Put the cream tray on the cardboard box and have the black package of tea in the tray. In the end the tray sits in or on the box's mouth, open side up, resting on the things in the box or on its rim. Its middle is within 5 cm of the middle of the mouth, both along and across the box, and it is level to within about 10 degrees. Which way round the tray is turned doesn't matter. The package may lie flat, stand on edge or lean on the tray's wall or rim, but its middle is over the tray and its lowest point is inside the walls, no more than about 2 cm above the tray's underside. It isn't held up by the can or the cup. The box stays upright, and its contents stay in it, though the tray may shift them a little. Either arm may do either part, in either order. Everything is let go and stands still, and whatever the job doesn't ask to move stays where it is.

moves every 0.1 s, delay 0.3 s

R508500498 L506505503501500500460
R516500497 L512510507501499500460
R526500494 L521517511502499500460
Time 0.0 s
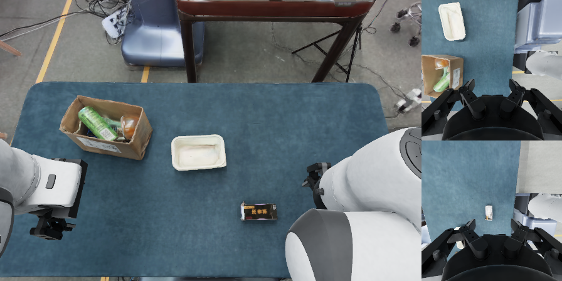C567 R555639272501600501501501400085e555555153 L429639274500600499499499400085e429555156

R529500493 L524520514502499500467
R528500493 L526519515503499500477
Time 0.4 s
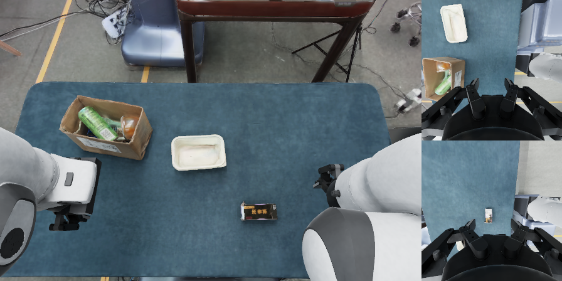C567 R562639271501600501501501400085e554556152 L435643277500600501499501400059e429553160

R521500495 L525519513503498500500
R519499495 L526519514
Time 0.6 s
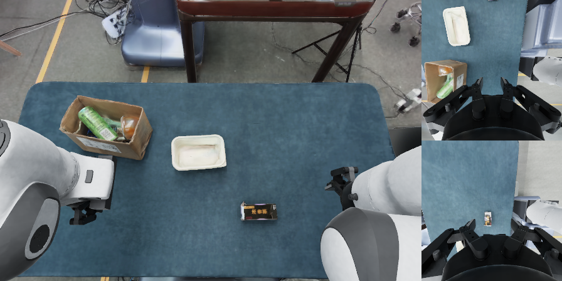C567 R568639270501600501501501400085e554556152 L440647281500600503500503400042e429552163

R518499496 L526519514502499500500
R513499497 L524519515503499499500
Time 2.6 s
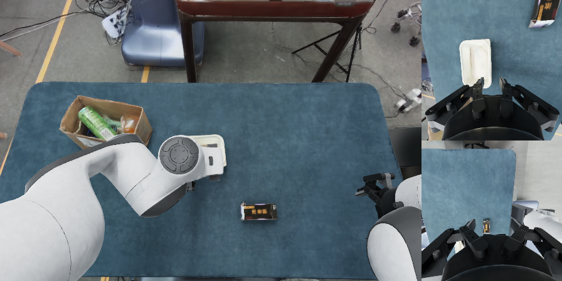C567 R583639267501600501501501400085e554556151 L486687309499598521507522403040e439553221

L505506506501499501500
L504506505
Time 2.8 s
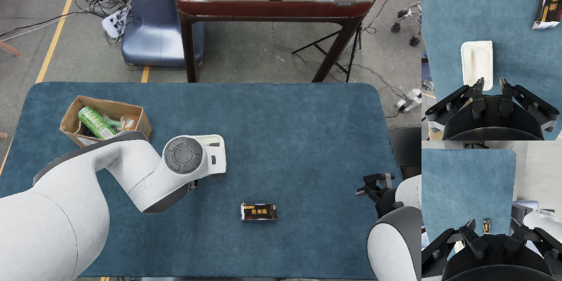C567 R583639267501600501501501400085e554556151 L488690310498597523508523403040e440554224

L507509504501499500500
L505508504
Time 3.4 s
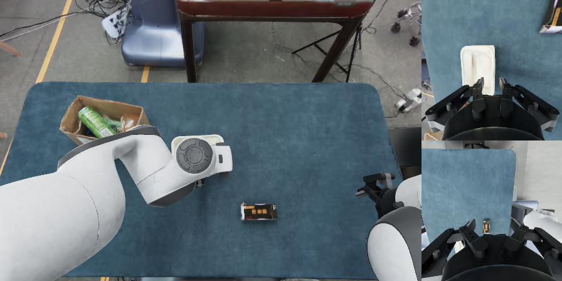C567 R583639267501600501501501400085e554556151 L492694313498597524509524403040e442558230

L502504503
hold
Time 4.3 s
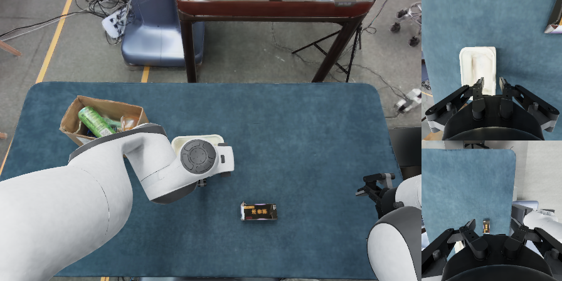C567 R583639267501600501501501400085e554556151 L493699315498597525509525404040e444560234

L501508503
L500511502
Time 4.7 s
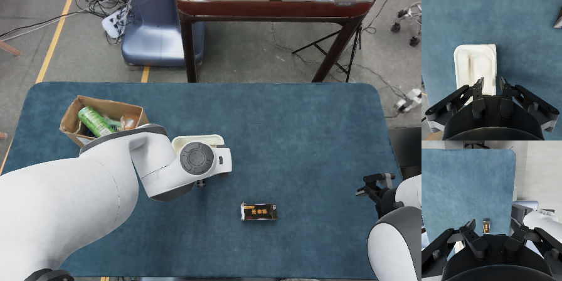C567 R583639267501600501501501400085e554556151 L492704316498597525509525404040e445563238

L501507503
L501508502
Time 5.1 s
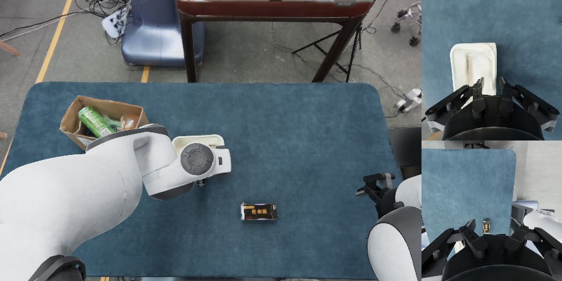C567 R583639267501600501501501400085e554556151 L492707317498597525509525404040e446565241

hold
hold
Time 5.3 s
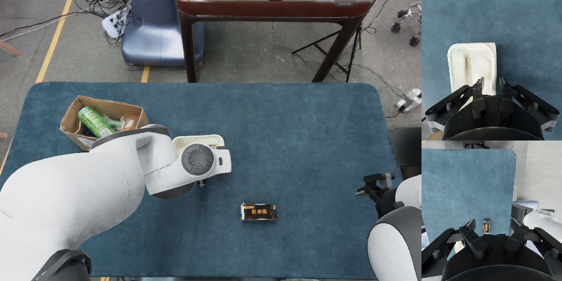C567 R583639267501600501501501400085e554556151 L492710317498597525509525404040e447566242

hold
hold
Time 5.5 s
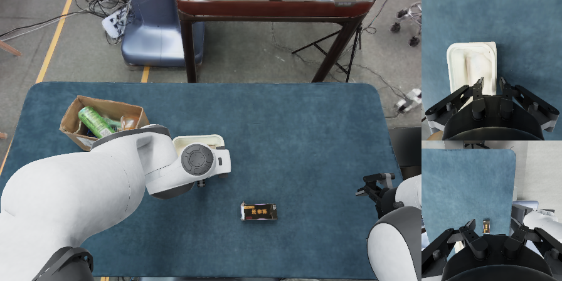C567 R583639267501600501501501400085e554556151 L492710317498597525509525404040e447567242

L500500500501500501460
L500500500501500501460
L500499500500500500463
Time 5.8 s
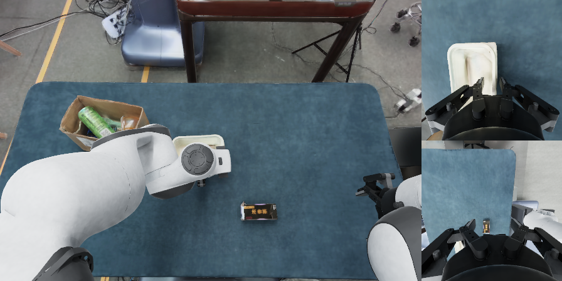C567 R583639267501600501501501400085e554556151 L492710317498597525509525404040e447567242

L499499500500500500472
L499499500500500500481
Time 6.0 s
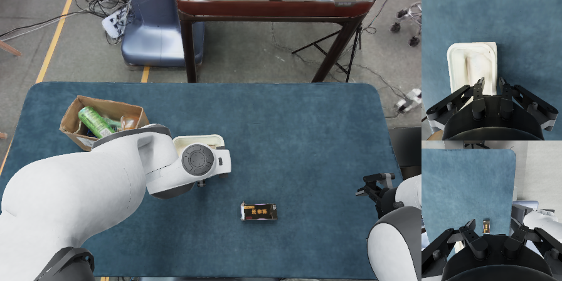C567 R583639267501600501501501400085e554556151 L492710317498597525509525404037e447567242

L501499499500500500490
L500502497499500500492
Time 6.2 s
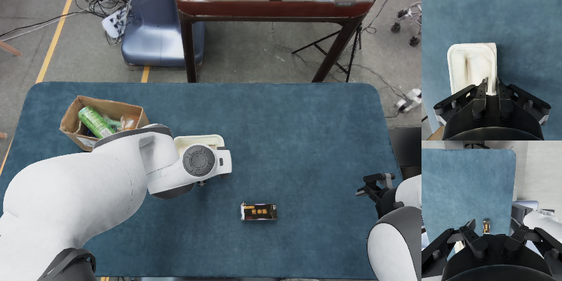C567 R583639267501600501501501400085e554556151 L492710318497597526509526404014e448567242

L500500500500500500493
L500490501500500500493
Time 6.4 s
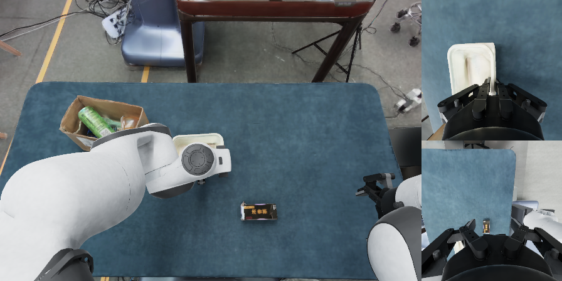C567 R583639267501600501501501400085e554556151 L492709318497597526509526404008e447567242

L500481500500499500493
L498460500500491500493
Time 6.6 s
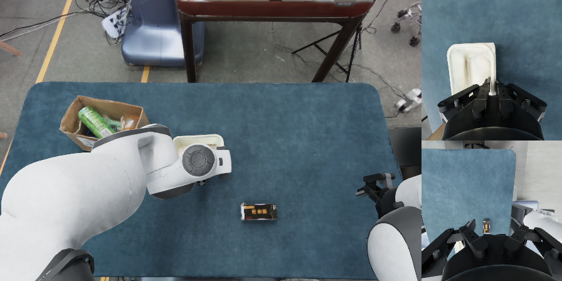C567 R583639267501600501501501400085e554556151 L492710317497597526509526404007e448567242

L496448500500485500493
L494442501500483501493
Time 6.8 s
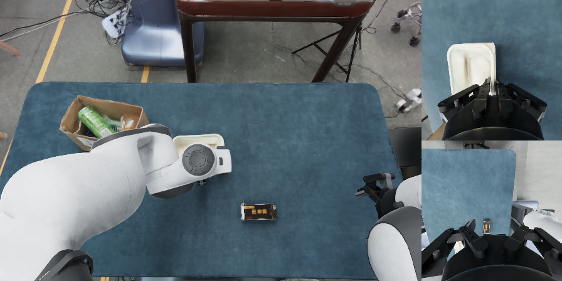C567 R583639267501600501501501400085e554556151 L492709317497597526509526404007e447566242

L492445501499483501493
L489449503499483500493
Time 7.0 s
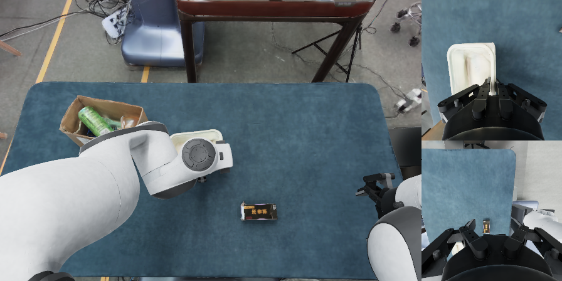C567 R583639267501600501501501400085e554556151 L492699318496597526518526405007e445561236

L487448506500484500493
L482449507500483500493
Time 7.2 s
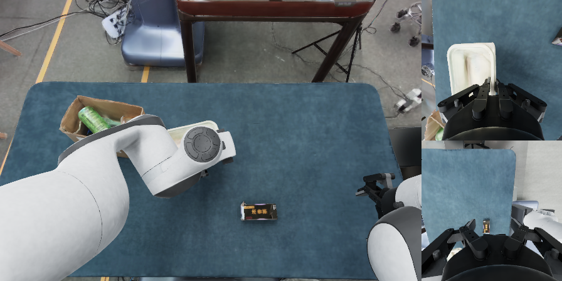C567 R583639267501600501501501400085e554556151 L490687318492596525530526408007e443556228

L479451508499483500493
L474456512499484500493
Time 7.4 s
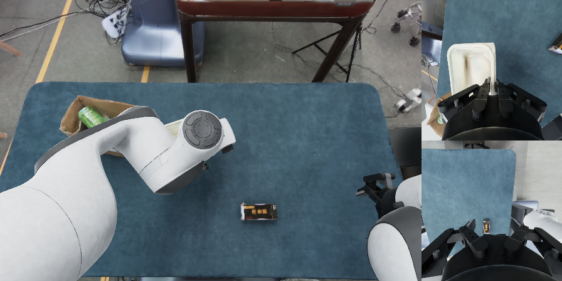C567 R583639267501600501501501400085e554556151 L488676319489597523542526413007e442553221

L471461514500484500493
L471473513500487500493
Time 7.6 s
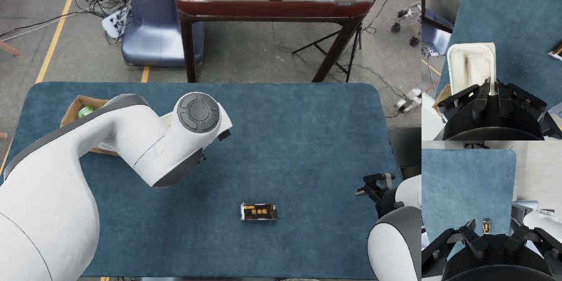C567 R583639267501600501501501400085e554556151 L484665321486597522553526419007e440551216

L474481511500489500493
L474489512500490500493
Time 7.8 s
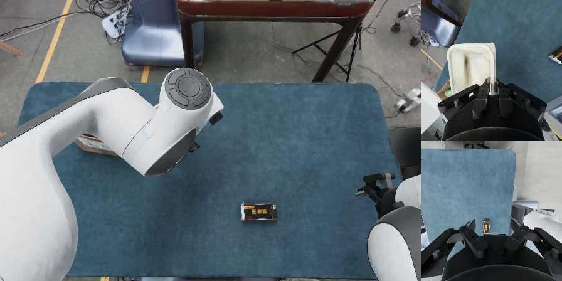C567 R583639267501600501501501400085e554556151 L478656324483597520562526426007e439550213

L472492513500490500493
L471498514500489500493
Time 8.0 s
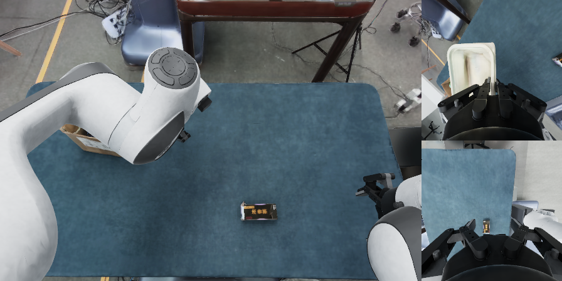C567 R583639267501600501501501400085e554556151 L473652326482597519568526431007e438550212

L472502514500489500493
L473506514500490500493
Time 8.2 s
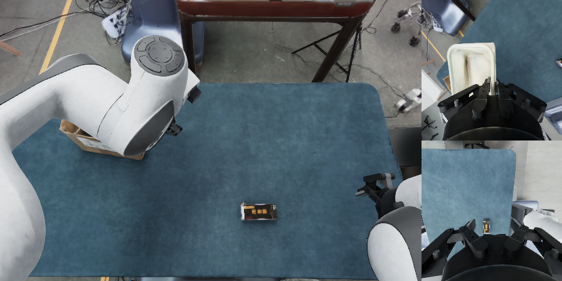C567 R583639267501600501501501400085e554556151 L465649328480597517574526438007e437550212

L472507514500490500493
L472510514500490500493
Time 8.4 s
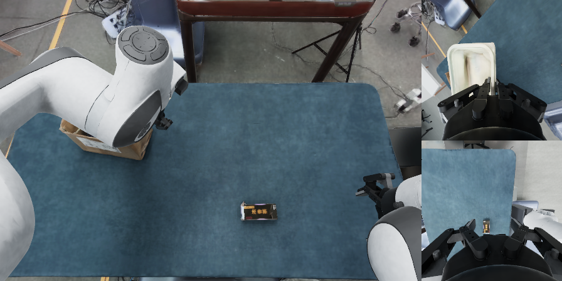C567 R583639267501600501501501400085e554556151 L459649331479597515579526445007e436550214

L474512514500490501493
L475514514500490501493
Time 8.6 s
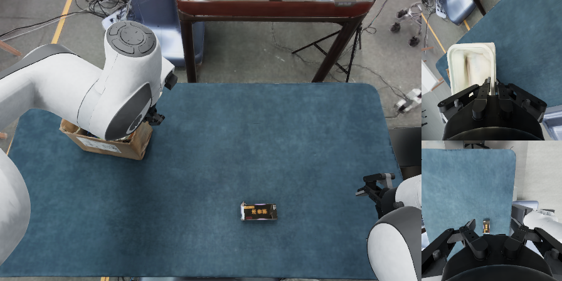C567 R583639267501600501501501400085e554556151 L453651334478597513583525451007e435551217

L475515514501490500493
L485508509501494500493
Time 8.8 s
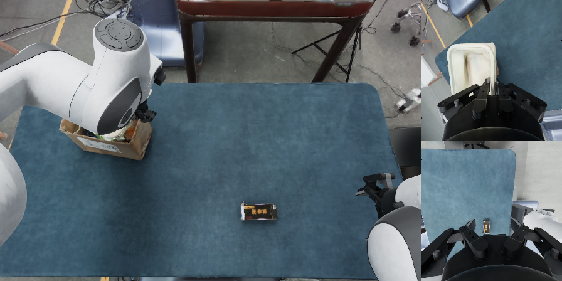C567 R583639267501600501501501400085e554556151 L447653336477597511587525457007e435552220

L487506507500495500493
L489506507500494501493
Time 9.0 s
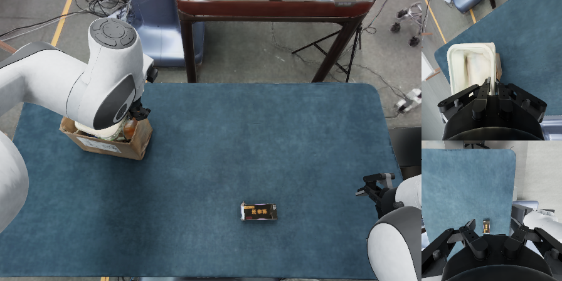C567 R583639267501600501501501400085e554556151 L441657338476597509590526464007e434553223

L484509509500494501493
L490506506501497500493
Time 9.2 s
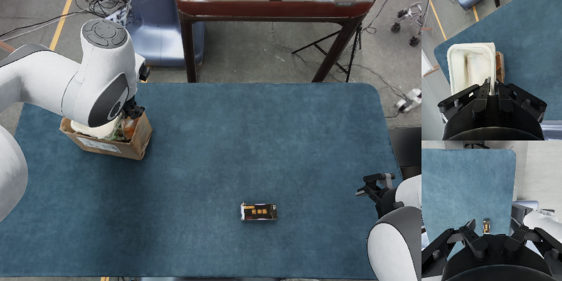C567 R583639267501600501501501400085e554556151 L438659340476597508591525468007e433554226

L493501505501497500493
L492500504500497500493
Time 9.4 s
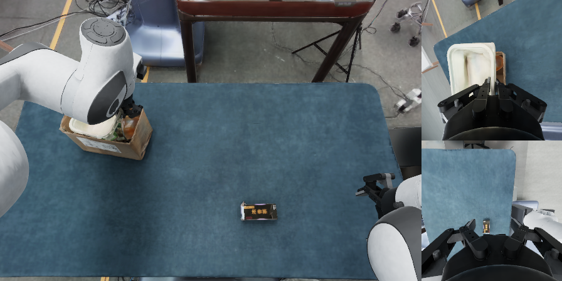C567 R583639267501600501501501400085e554556151 L436660341475597507592526472007e433555227

L490502504500497500493
L493502505500497500493
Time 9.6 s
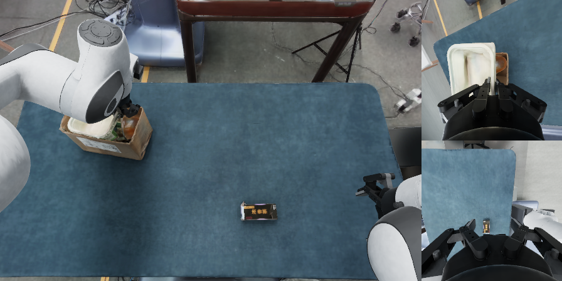C567 R583639267501600501501501400085e554556151 L433662342475597506593526474007e433556229

L495501504
L495500504500498500493
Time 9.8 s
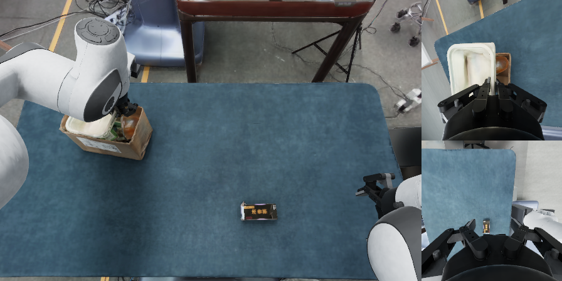C567 R583639267501600501501501400085e554556151 L432662343475597506594526477007e433556229

L494501503500497500493
L495500503
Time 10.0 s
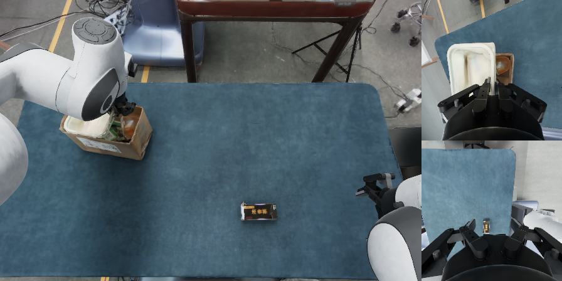C567 R583639267501600501501501400085e554556151 L430663344475597505594526479007e432556230

L498500502
hold
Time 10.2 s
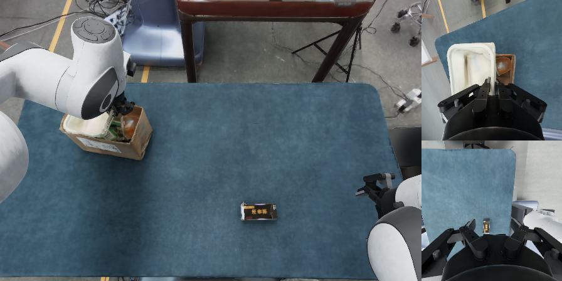C567 R583639267501600501501501400085e554556151 L429663344474597505594526480007e432557231

hold
hold
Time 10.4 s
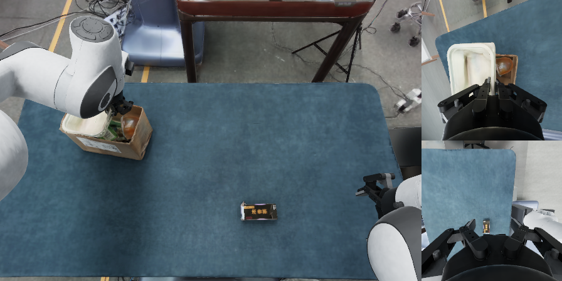C567 R583639267501600501501501400085e554556151 L428664345474597505595526481007e432557232

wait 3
L498505501
L496510501499500500493
L496513501
L498508502499500499493
L500504502
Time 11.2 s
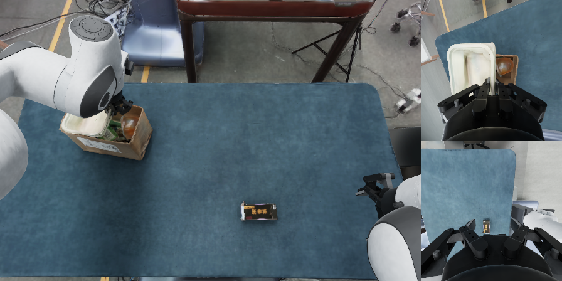C567 R583639267501600501501501400085e554556151 L427665345474597504595526481007e432558232

L500505501
L500508501
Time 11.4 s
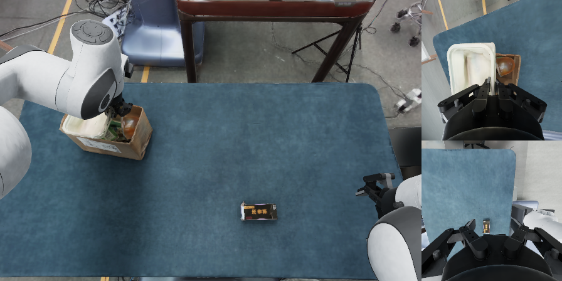C567 R583639267501600501501501400085e554556151 L426667345475597503595526481007e432558234

L500509501
L500507501
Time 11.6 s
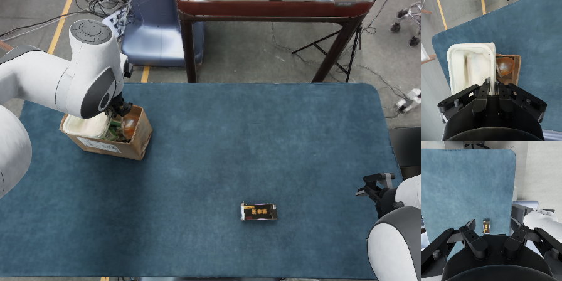C567 R583639267501600501501501400085e554556151 L426668345475597503595525481007e432559234

L500505500
L500502501
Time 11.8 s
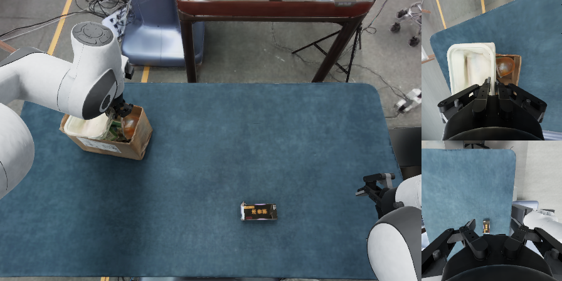C567 R583639267501600501501501400085e554556151 L426669345475597502595525481007e432559235

hold
hold
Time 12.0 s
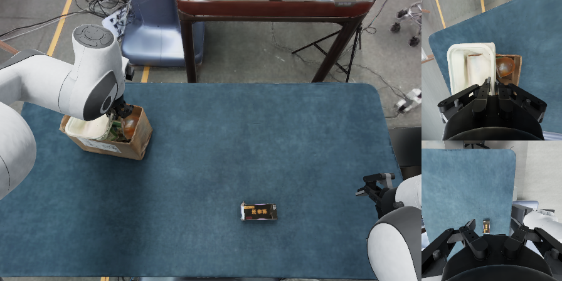C567 R583639267501600501501501400085e554556151 L426670345476597502595524481007e432559235

hold
hold
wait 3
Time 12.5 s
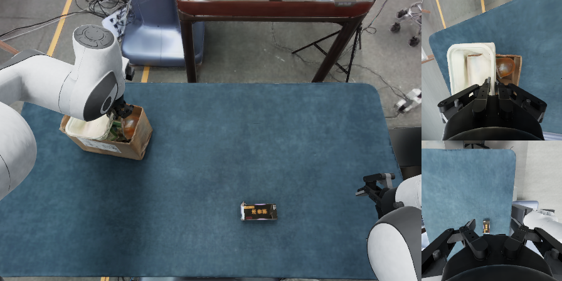C567 R583639267501600501501501400085e554556151 L426671345475597503595525481007e432559235

L500501500500501500540
L500500500500501500540
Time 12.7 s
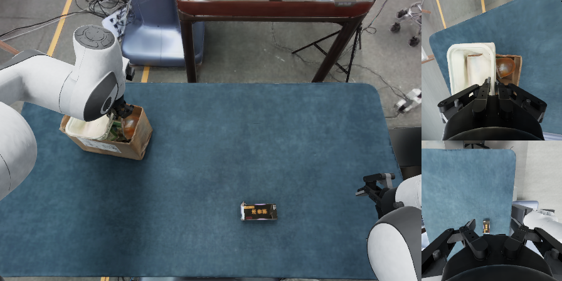C567 R583639267501600501501501400085e554556151 L426671345475597503595525481007e432559236

L500500500500500500540
L500498500500500500540
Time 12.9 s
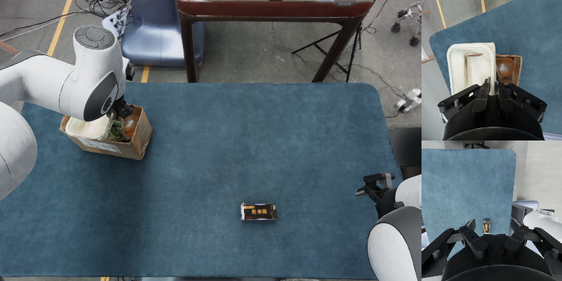C567 R583639267501600501501501400085e554556151 L426671345475597503595525481008e432559236

L500497500500500500540
L500496499500500500536
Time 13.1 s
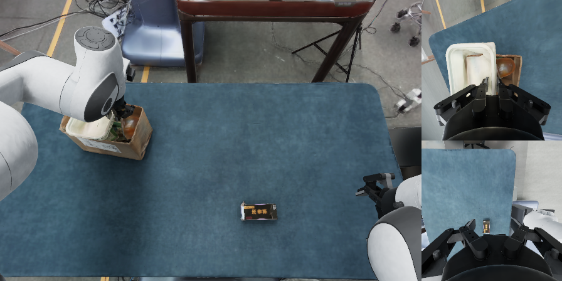C567 R583639267501600501501501400085e554556151 L426671345475597503595525481022e432560236

L503488499500500500528
L505480498500500500519
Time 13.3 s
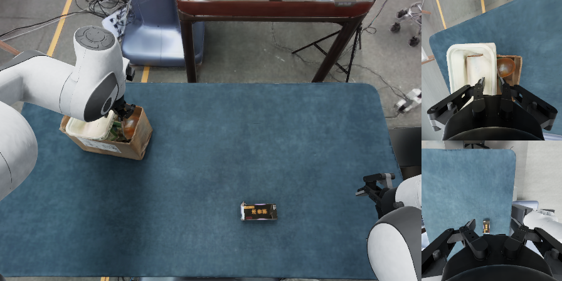C567 R583639267501600501501501400085e554556151 L426671345475597503595525481040e432559236

L518476492499504499510
L528478486499509498500
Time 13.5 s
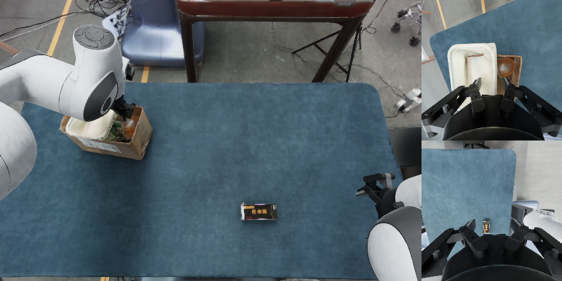C567 R583639267501600501501501400085e554556151 L426670345475597503595525481057e432559235

L533491481499510498500
L529500480499509498500
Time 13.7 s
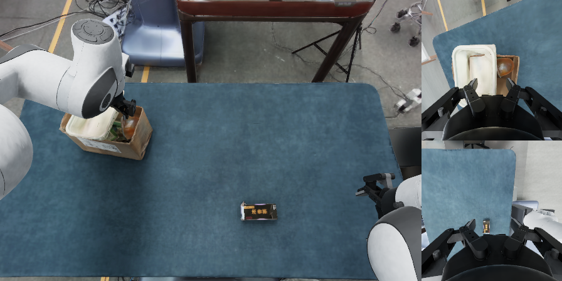C567 R583639267501600501501501400085e554556151 L428665345475597504595525480071e432558233

L527507482500509498500
L528506483500510498500
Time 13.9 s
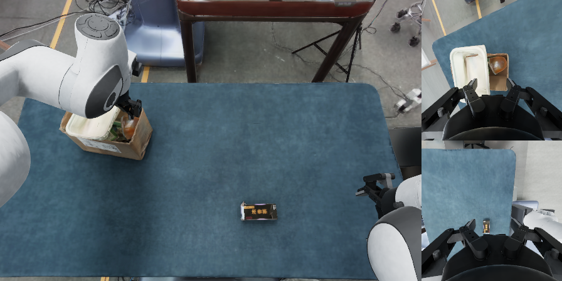C567 R583639267501600501501501400085e554556151 L433662343476597504594524474072e433556230

L529505481500510498500
L529505482499509498500
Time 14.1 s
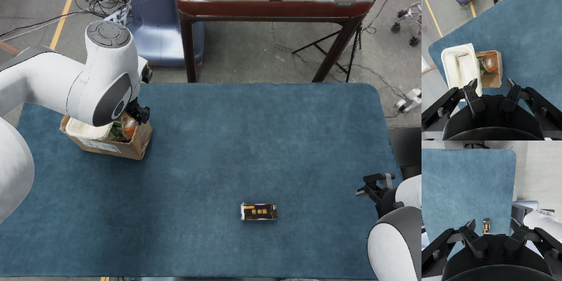C567 R583639267501600501501501400085e554556151 L441662338478597506591523466072e434554226

L528507482499509497500
L528507482499509498500
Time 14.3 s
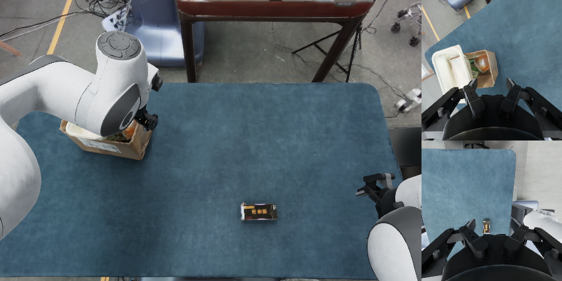C567 R583639267501600501501501400085e554556151 L447663335479598507589522459072e435553224

L528507482500510498500
L528506482500510498500
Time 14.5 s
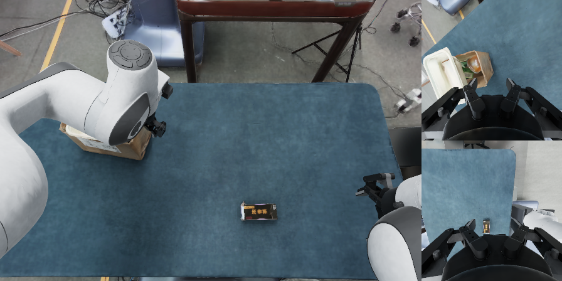C567 R583639267501600501501501400085e554556151 L453664331481598508586520453072e436553222

L528507482499509498500
L528508482499509498500
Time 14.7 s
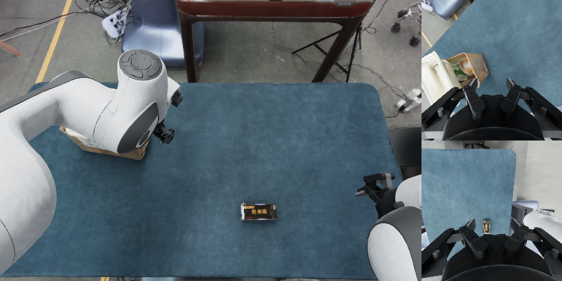C567 R583639267501600501501501400085e554556151 L460666328483598508582519446072e437552221

L529508482499509498500
L528508482499509498500
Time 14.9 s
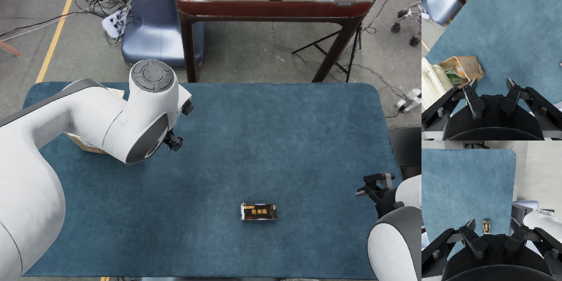C567 R583639267501600501501501400085e554556151 L466667324485598509578518440072e438552219

L527508482499510498500
L528508483499510498500
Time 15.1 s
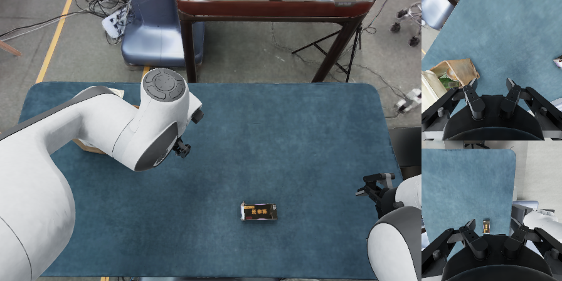C567 R583639267501600501501501400085e554556151 L472669321486599509574516435072e439552218

L528509482498509498500
L528508483498509498500
